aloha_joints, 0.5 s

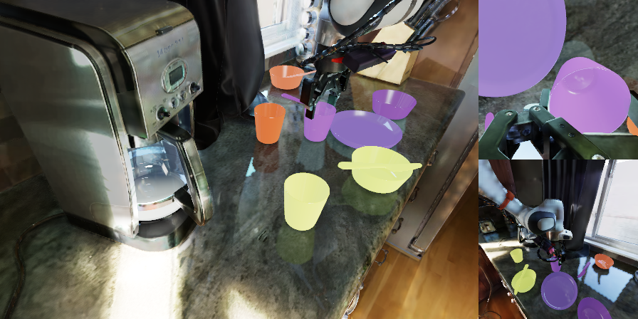R joints -4 9 -6 -125 1 137 -1, 550 -96 75, 1 -1 -100, 18 98 -1, 77. Camera 267 532 428, 52 -60 -61, -75 -67 1
[-0.074, 0.160, -0.099, -2.188, 0.016, 2.388, -0.009, 0.87]

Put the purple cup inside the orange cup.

[-0.078, 0.166, -0.097, -2.185, 0.034, 2.390, -0.025, 0.42]
